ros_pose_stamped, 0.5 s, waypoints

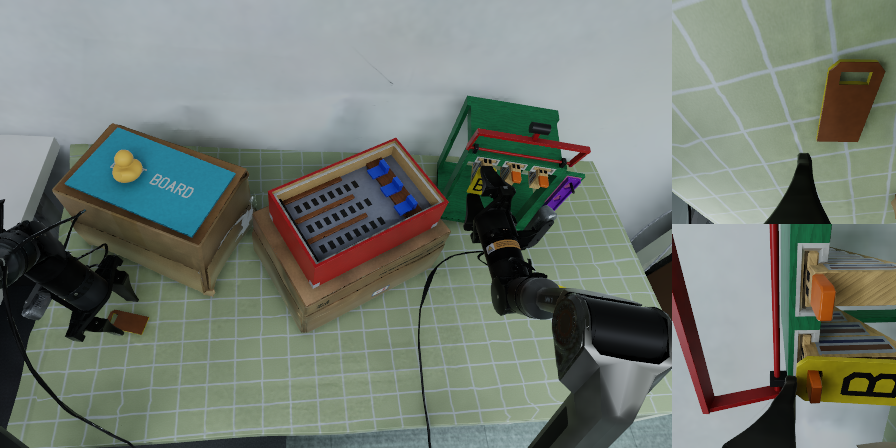R 498 -323 179, 99 7 -9, -9 2 -100, 70. L 273 305 53, -9 -34 -94, 98 -19 -2, 55. Camera 5 2 849, 51 -7 -86, 1 -100 9
right_pose: {position: {x: 0.4978, y: -0.3233, z: 0.1787}, orientation: {x: -0.534, y: 0.508, z: -0.455, w: 0.501}}
right_gripper: {position: 0.0698}
left_pose: {position: {x: 0.2735, y: 0.3049, z: 0.0533}, orientation: {x: 0.757, y: 0.629, z: -0.144, w: 0.104}}
left_gripper: {position: 0.0550}

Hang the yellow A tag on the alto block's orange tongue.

right_pose: {position: {x: 0.4980, y: -0.3233, z: 0.1797}, orientation: {x: -0.534, y: 0.506, z: -0.456, w: 0.501}}
right_gripper: {position: 0.0821}
left_pose: {position: {x: 0.2731, y: 0.3048, z: 0.0532}, orientation: {x: 0.758, y: 0.628, z: -0.143, w: 0.105}}
left_gripper: {position: 0.0548}
